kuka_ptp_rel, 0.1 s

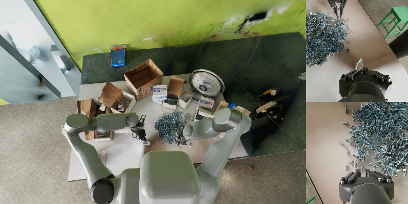R joints 61 63 -144 120 87 -19 -2, 316 -249 16, 0 0 -100, 97 -26 0, 15. L joints 141 56 -79 -103 -50 19 46, 308 48 72, -33 -35 -88, -92 35 20, 2. Camera 42 9 1288, 45 -2 -89, -1 -100 1

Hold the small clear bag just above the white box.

R: PTP_REL {A1 -0.16, A2 0.03, A3 0.07, A4 0.01, A5 0.06, A6 -0.01, A7 0.18}
R: GRIP(14.6)
L: PTP_REL {A1 0.51, A2 -1.86, A3 -0.50, A4 -1.98, A5 -2.61, A6 2.99, A7 -3.45}
L: GRIP(0.0)
